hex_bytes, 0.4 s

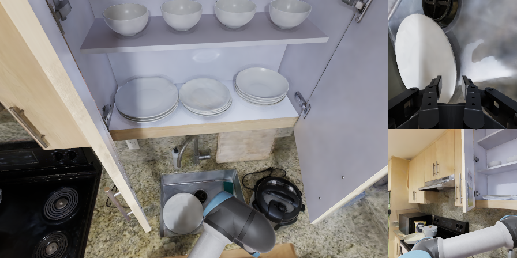R 86 1351 448, -56 81 19, 76 59 -26, 32. Camera 1432, 0 75 66, 100 0 0

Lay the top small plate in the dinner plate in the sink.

8027BD764800800800A0B
